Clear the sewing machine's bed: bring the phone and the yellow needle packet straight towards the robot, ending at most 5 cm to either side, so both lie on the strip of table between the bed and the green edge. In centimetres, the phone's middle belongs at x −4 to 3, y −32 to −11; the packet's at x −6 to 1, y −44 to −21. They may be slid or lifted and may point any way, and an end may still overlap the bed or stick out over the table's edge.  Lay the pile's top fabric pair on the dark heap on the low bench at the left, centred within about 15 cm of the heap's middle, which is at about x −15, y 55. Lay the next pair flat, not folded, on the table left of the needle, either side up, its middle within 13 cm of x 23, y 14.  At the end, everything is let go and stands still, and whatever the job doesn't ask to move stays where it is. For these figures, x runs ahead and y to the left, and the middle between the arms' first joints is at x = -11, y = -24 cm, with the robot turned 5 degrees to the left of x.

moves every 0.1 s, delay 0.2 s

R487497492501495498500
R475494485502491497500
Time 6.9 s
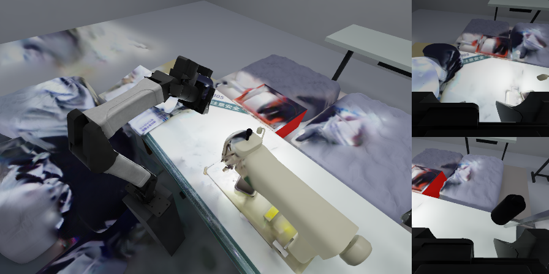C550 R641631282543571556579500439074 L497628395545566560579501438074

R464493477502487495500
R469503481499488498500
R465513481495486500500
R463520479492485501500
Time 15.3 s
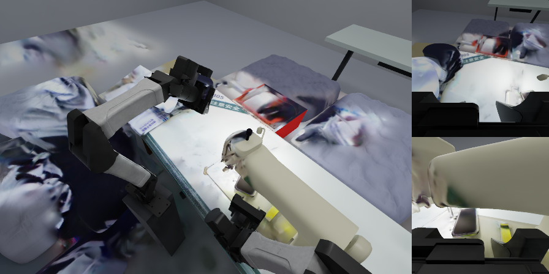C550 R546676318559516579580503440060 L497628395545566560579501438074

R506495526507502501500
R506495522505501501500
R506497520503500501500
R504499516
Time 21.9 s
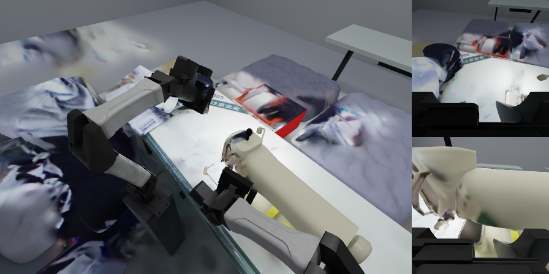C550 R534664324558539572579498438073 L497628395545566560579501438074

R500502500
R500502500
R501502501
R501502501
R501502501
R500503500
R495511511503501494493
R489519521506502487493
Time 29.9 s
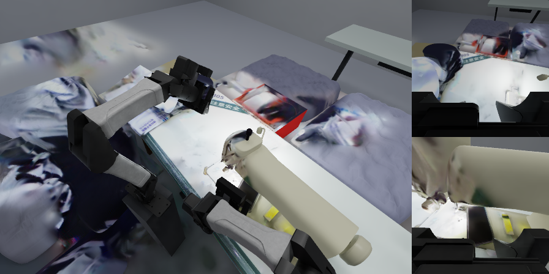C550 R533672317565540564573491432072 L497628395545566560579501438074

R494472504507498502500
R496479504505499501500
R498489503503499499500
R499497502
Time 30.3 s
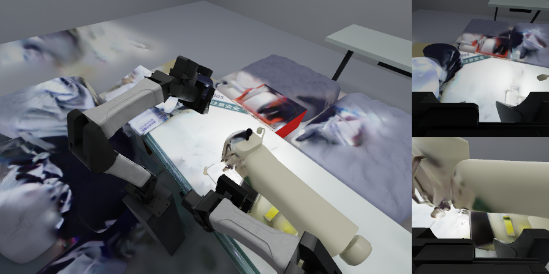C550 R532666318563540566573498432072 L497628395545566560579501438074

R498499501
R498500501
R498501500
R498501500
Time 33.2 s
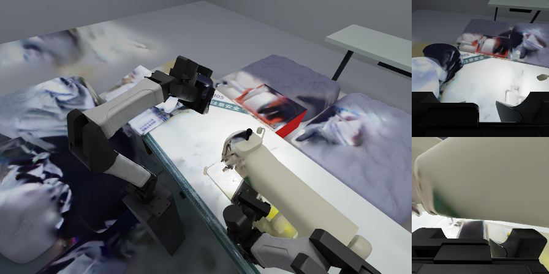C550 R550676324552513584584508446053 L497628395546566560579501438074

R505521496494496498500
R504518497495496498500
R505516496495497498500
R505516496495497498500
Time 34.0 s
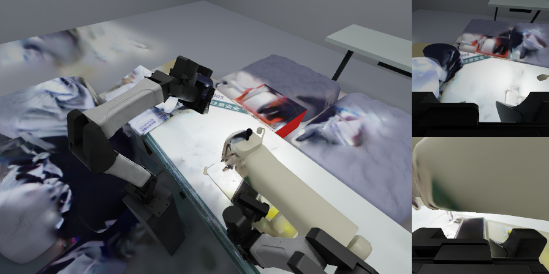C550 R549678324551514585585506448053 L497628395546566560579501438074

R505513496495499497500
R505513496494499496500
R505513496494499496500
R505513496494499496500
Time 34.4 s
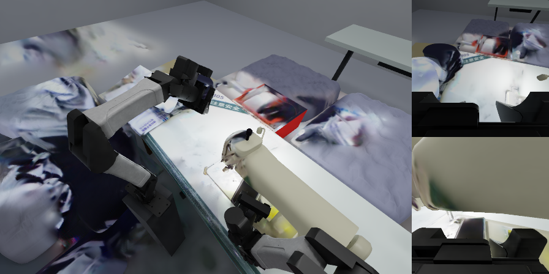C550 R550678324550514585585508448053 L497628395546566560579501438074

R505512496494499496500
R505512496494499496500
R505512496494499496500
R505512496494499496500
R505512496494499496500
R505512496494499496500
R504515496494499497494
R503518496494499498494
R499522495492497497488
R497526493490497495495
R494527492490495495495
R490527492490494496500
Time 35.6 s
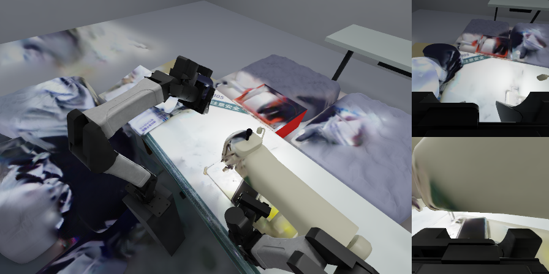C550 R549678325549514586586510450044 L497628395546566560579501438074

R478527486489492497500
R465527480489490498500
R458526477489491499506
R450526472488490500500
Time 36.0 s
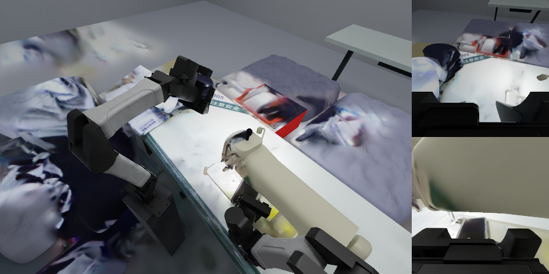C550 R549679325549514586585511449043 L497628395546566560579501438074

R443526467488488501500
R439526464487486502500
R438527463486486502500
R437528462486486504500
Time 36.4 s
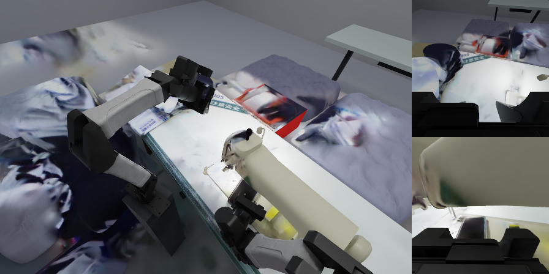C550 R545678322553515583583512445040 L497628395546566560579501438074

R437528462485487505507
R439529462486488507500
R440529462486489508500
R440529461486490511500
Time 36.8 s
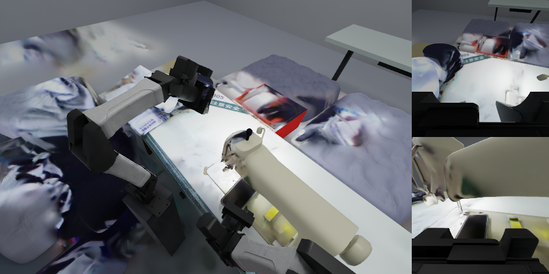C550 R535678317554515583583509445039 L497628395546566560579501438074

R439528461486491512500
R440527461487493514500
R449527466487494514500
R457527469488494515500
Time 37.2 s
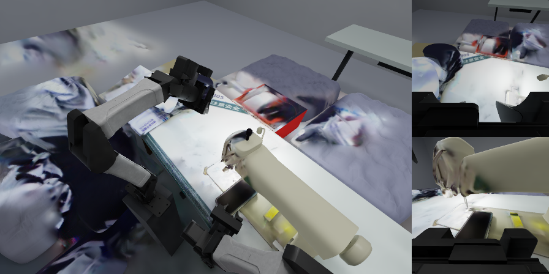C550 R527679313554515583583506445038 L497628395546566560579501438074

R467516479493495515500
R473505487498496513500
R479495491498497509536
R485486494499498506536
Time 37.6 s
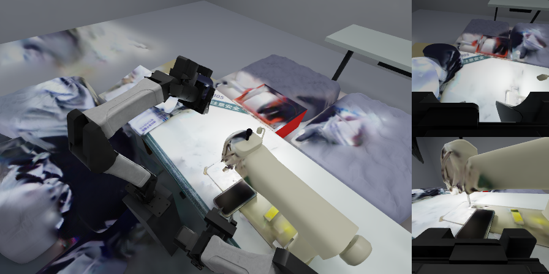C550 R523679310553516583583508446037 L497628395546566560579501438074

R482480496500498508525
R476474499502498513500
R474467501497497514500
R474460501492496514500
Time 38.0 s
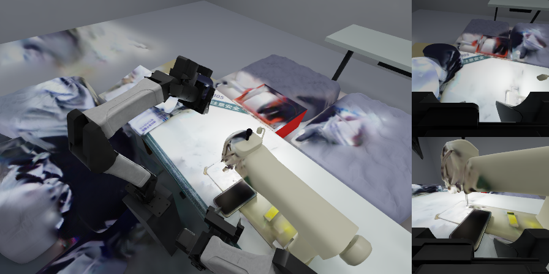C550 R526678308554516583584499445074 L497628395546566560579501438074

R474452502487496513500
R475445503485495512500
R478447505492496511500
R484451506499498510500
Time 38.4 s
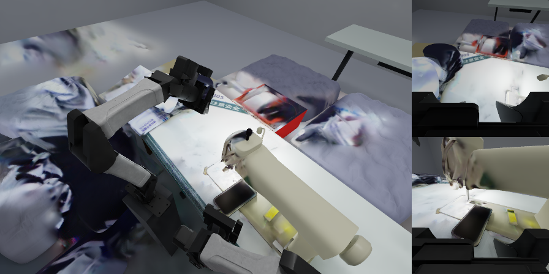C550 R523677306552530580585493447074 L497628395546566560579501438074

R487457507504499509500
R486460507507499509500
R485459509509499510500
R484459511511499510500
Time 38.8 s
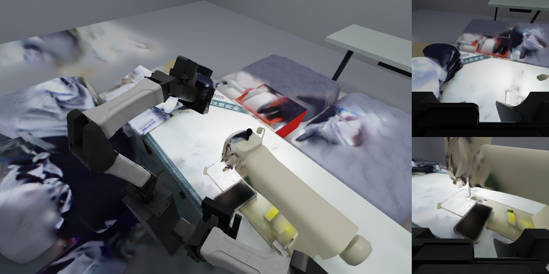C550 R522675305551540576585486450074 L497628395546566560579501438074

R485460511511499510500
R487466509510500509500
R491478507508500506500
R494491505505500503500
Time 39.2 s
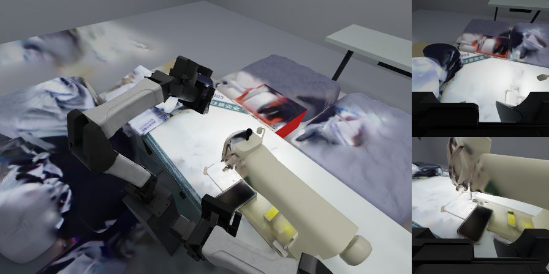C550 R520669306549541577586492450074 L497628395546566560579501438074

R499501502
R500504501
R501504500
R502505499
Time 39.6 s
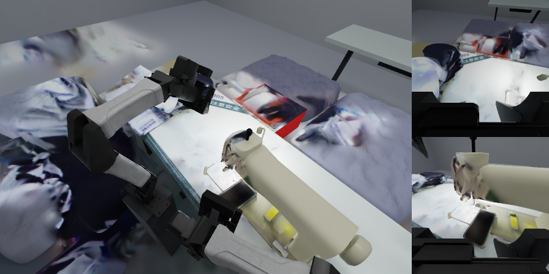C550 R518664308547539579586499449074 L497628395546566560579501438074

R502505499
R502506499
R502506498
R502506498
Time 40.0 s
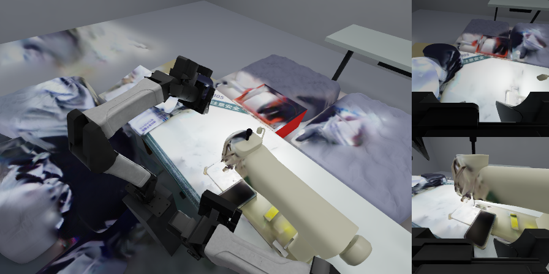C550 R518663308547538580586500449074 L497628395546566560579501438074

R502506498
R502505498
R501504499
R501504499
R500503499
R500503500
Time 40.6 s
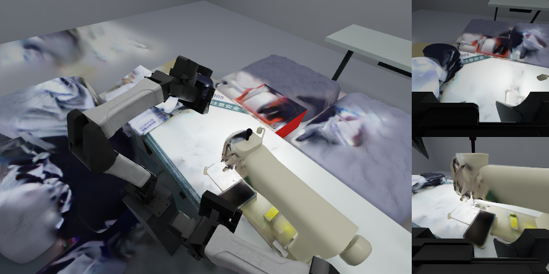C550 R519664308547538579586499449074 L497628395546566560579501438074

R500503500
R500502500
R500502500
R500502500
R500502500
R500502500
R500502500
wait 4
R505506513501504497493
R510512525502507495493
R511513530502509493500
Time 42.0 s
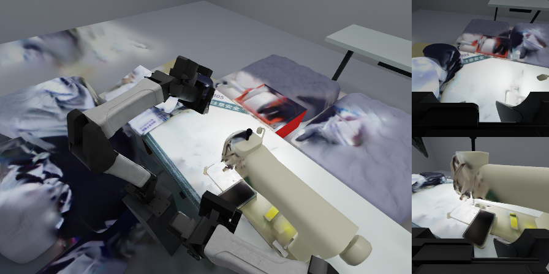C550 R519665308548538579586498449072 L497628395546566560579501438074

R518510536502511492496
R521505538503512491493
R519501534503511492500
R523502532503510492500
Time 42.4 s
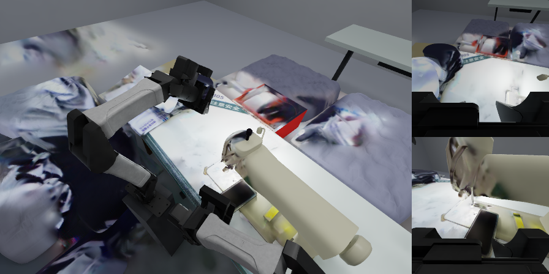C550 R520673317556535575581494442061 L497628395546566560579501438074

R525503527501508491500
R523500520501506492500
R522499518500504494500
R520498516500502496500
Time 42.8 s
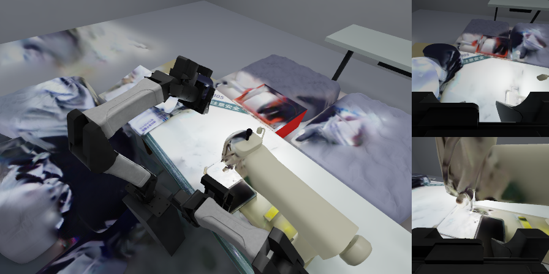C550 R524677328565529570575493434061 L497628395546566560579501438074

R517497515500500497500
R514497513
R509495511
R507495510500501504500
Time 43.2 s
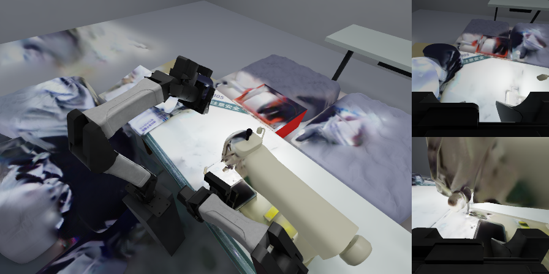C550 R529679331568524569573487433061 L497628395546566560579501438074

R507499509499502506500
R507502508498502507500
R507505508498502507500
R507508507497502507500
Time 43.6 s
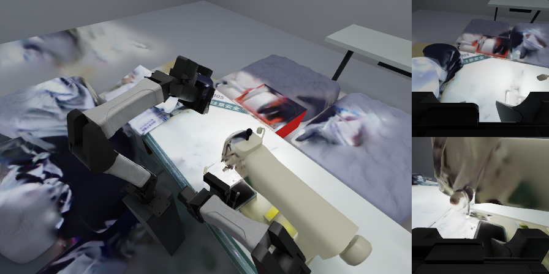C550 R530679332567522570574485434061 L497628395546566560579501438074

R507511507497502508500
R507514506496502509500
R507515506495502509500
R507515506495503509500
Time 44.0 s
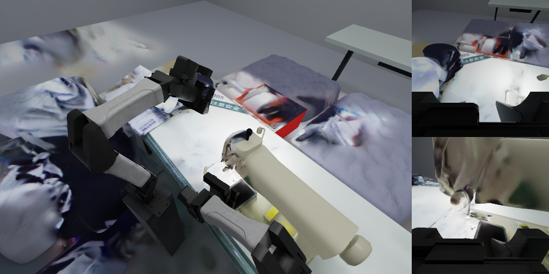C550 R530679332567521571574485434061 L497628395546566560579501438074

R507515506495503509500
R507514506496503508500
R507514506496503508500
R507514506496503508500
R507515506495503509500
R507514506496503508500
R507514506496503508500
R506514506496503508500
R506514506496503508500
R506514506496503508500
R506514505496502508500
R506514504495502507500
